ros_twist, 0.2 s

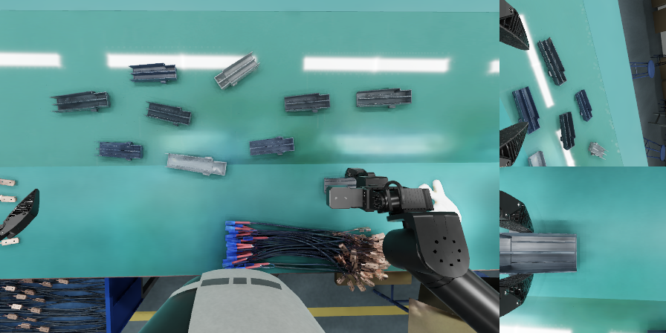R 209 -331 21, 0 0 -100, 100 0 0, 53. L 261 448 224, 74 -30 -60, -38 -92 -2, 92. Camera 304 -24 725, -5 -2 -100, -1 -100 2

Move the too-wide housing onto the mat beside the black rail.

right_twist: {linear: {x: 0.001, y: -0.003, z: -0.010}, angular: {x: 0.00, y: 0.00, z: 0.00}}
right_gripper: {position: 0.012}
left_twist: {linear: {x: 0.000, y: 0.000, z: 0.000}, angular: {x: 0.00, y: 0.00, z: 0.00}}
left_gripper: {position: 0.092}
